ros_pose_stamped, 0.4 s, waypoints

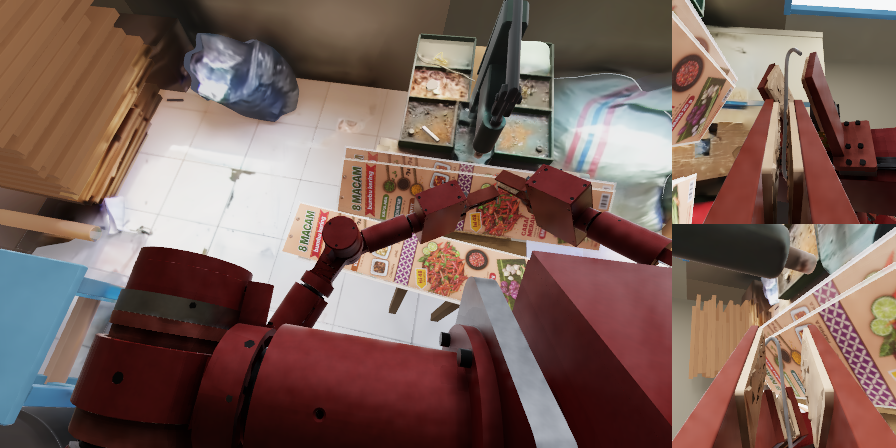R 384 32 806, 64 64 -43, -9 -49 -87, 15. L 358 60 797, 47 -88 7, 0 8 100, 2. Camera 27 244 1387, 37 14 -92, 16 -98 -8
right_pose: {position: {x: 0.3836, y: 0.0321, z: 0.8060}, orientation: {x: -0.820, y: 0.209, z: -0.271, w: 0.459}}
right_gripper: {position: 0.0153}
left_pose: {position: {x: 0.3576, y: 0.0599, z: 0.7973}, orientation: {x: 0.659, y: 0.180, z: 0.165, w: 0.712}}
left_gripper: {position: 0.0021}

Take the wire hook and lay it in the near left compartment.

right_pose: {position: {x: 0.3698, y: 0.0217, z: 0.8138}, orientation: {x: -0.827, y: 0.201, z: -0.265, w: 0.453}}
right_gripper: {position: 0.0150}
left_pose: {position: {x: 0.3575, y: 0.0600, z: 0.7974}, orientation: {x: 0.658, y: 0.179, z: 0.165, w: 0.712}}
left_gripper: {position: 0.0000}
